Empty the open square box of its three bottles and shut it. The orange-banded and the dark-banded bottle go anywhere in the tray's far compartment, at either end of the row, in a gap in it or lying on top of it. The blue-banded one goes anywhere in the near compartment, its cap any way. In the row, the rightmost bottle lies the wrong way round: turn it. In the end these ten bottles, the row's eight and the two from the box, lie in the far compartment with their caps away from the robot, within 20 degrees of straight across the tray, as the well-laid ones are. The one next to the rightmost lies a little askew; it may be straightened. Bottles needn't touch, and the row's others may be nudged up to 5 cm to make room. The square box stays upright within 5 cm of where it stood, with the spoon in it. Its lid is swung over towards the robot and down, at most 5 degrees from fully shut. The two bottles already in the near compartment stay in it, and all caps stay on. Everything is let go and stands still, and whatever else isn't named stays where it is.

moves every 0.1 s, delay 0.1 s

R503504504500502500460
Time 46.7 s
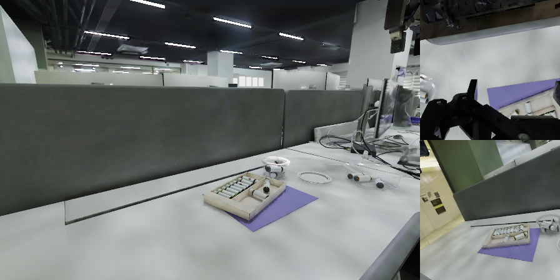C512 R607480369505600495409502459083e647416260

R507508508500503500460
R517519520500508500460
R526528532501512500470
R538541547502517500479
R546550556502520500489
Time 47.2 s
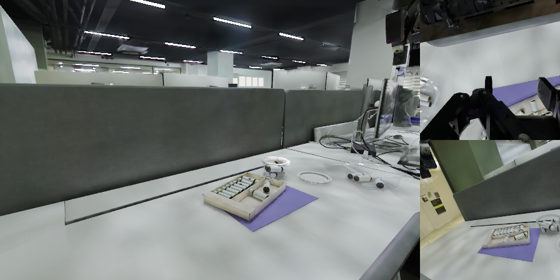C512 R611486374503600495406501467042e645414264

R551556561501522499500
R553558563501523499500
R553558565501523498500
R553558566501523498500
R554556567500523498500
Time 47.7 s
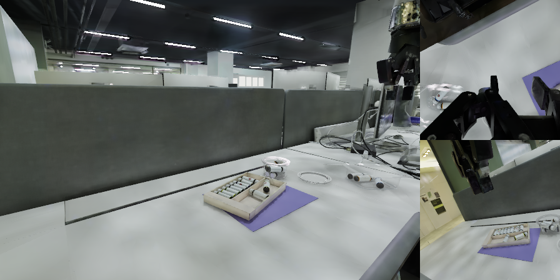C512 R629507395499600497400499494040e638408282

R554555568500524498500
R553556570500524499500
R552557571501524499500
R553558572501524499500
R553559572501524498500
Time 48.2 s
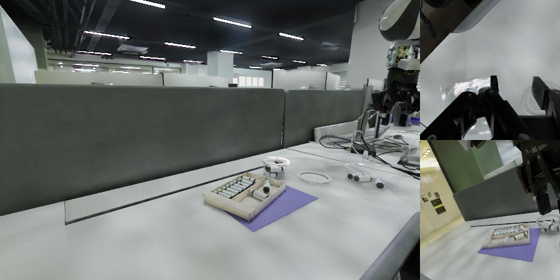C512 R647526416498600498402499522040e632407311

R554559572501524498500
R555560572501524498500
R550564567501521498500
R546568562501519498500
R534567549501514499500
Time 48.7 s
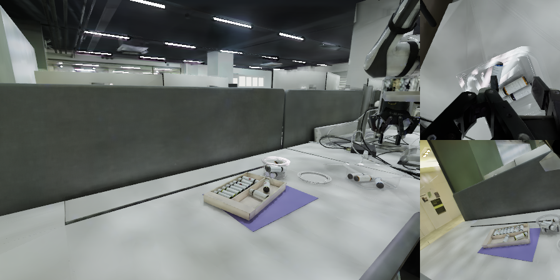C512 R665550438500600499413500549040e628420342

R523564538501510499500
R514550528501507500500
R508536521502504500500
R505521517502503500500
R503512514503502501500
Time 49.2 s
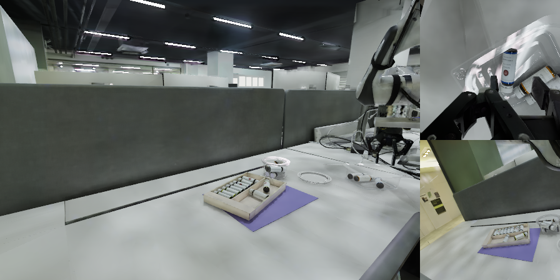C512 R669567443501600498416502554040e628431356

R503505512503502501500
R503502510503502501500
R503501509503502501500
R502501509502502501500
R502501509
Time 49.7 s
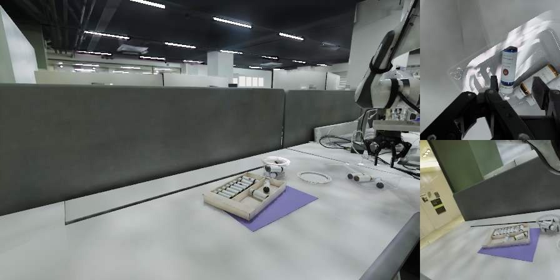C512 R669567444501600498416502555040e629433358

R502501508
R502501507
R502502505
R501501503
hold
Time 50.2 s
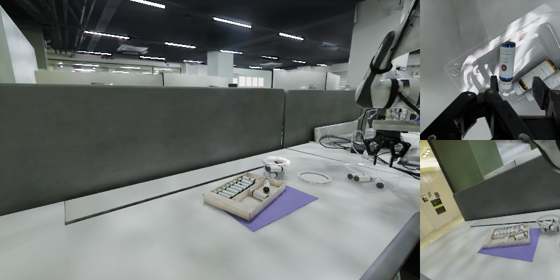C512 R670568446500600499417500556040e629433358

hold
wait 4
R501505501
R501511503
R502521503
R502529502
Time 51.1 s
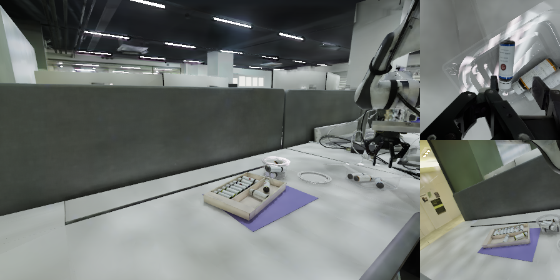C512 R670569447500600500417500556040e630435360

R502534502
R502535501
R502531502
R502527503
R502520503
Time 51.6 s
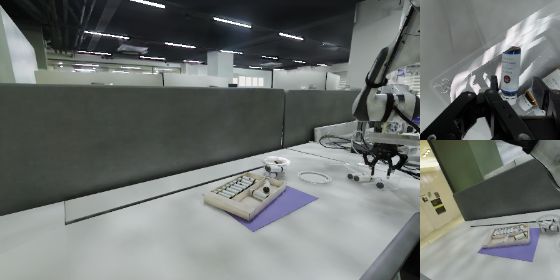C512 R670581446500600499418501557040e630441364

R502516503
R502511503
R502508503
R502505502
R501503500
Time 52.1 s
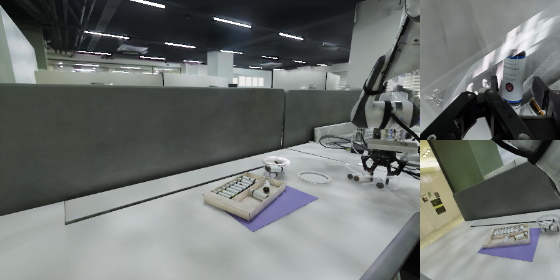C512 R670586447500600499418501558040e631444366

R501501499
R500500498
R500500497
R500500496
R500500496
R500500496
R500500496
R500500496
R500500496
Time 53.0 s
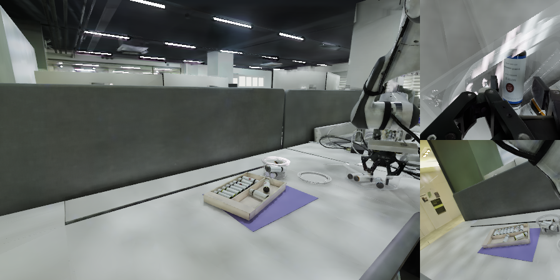C512 R670586446500600499418500557040e631444366

R499499497
R499499498
R499498499
R499497499
R499497499
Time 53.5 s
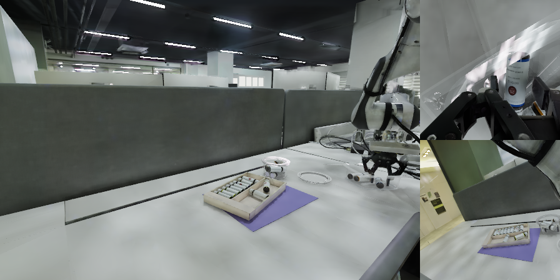C512 R670586446500600500417500556040e631444366

R499497499
R499497499
R499498499
hold
hold
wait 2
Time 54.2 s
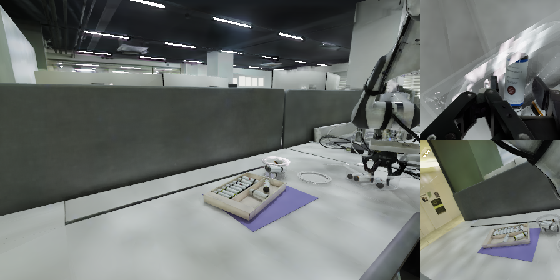C512 R670586446500600500417500556040e631444366

hold
R500500501500500500460
R500500501500500500460
R500500501500500500463
R500500501500500500473
R501500501500500500477
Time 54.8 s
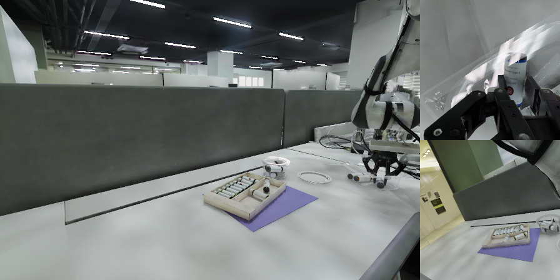C512 R670586446500600500417500556023e631443366

R501500501500500500477
R501500501500500500477
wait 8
R499494499
R499487498
R499468498
R499450497
R490433492
R481422486
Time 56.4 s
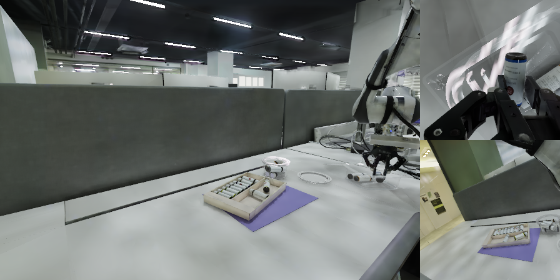C512 R670576449499600503417498556023e630438362

R452439476497502499490
R428461467496504499490
R410485459496505499490
R404499455496505498490
R407504457497505497490
